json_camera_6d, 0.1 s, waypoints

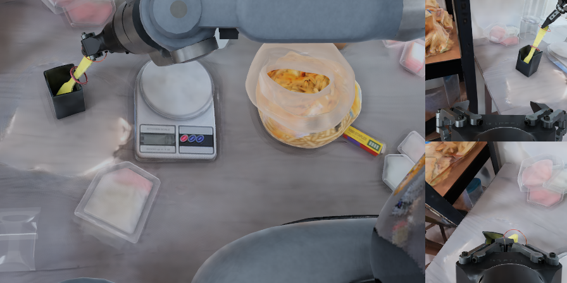R -211 -149 807, -59 2 81, 74 -39 55, 2. L -420 35 726, 13 -45 88, 94 34 3, 103. Camera 853, 20 -41 -89
{"right": {"position": [-0.211, -0.149, 0.807], "rotation": [-0.328, -0.920, -0.214, 0.736, -0.391, 0.553], "gripper": 0.002}, "left": {"position": [-0.420, 0.035, 0.726], "rotation": [0.315, -0.827, -0.465, 0.940, 0.340, 0.032], "gripper": 0.103}}

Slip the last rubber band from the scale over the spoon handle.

{"right": {"position": [-0.225, -0.135, 0.823], "rotation": [-0.326, -0.920, -0.218, 0.736, -0.392, 0.552], "gripper": 0.014}, "left": {"position": [-0.420, 0.035, 0.726], "rotation": [0.315, -0.827, -0.465, 0.940, 0.340, 0.032], "gripper": 0.103}}
